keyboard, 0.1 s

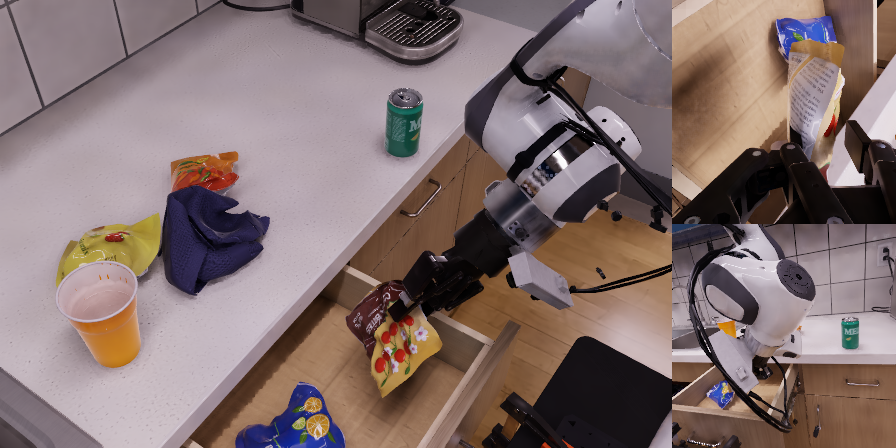R 91 739 575, -69 67 -26, -58 -73 -36, 37. Camera 949, 0 71 71, 100 0 0

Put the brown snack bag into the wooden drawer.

> a3 f4 s8 q3 l2 x1
